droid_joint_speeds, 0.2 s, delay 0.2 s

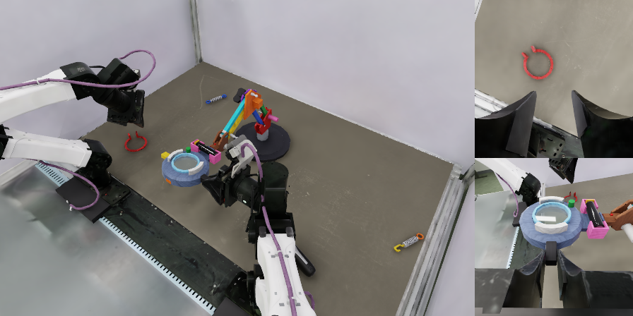R joints 37 37 13 19 -50 5, 106 -58 193, 3 100 -6, 99 -4 -16, 16. L joints -15 42 41 -59 -26 -37, 174 316 140, 55 30 -78, 49 -87 1, 52. Camera -230 -399 776, 54 42 -73, 60 -80 -1

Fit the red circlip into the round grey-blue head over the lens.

[0.00, 0.00, 0.00, 0.00, 0.00, 0.00, 1.00, 0.33, 0.25, -0.24, 0.42, -0.12, -0.20, 0.40]
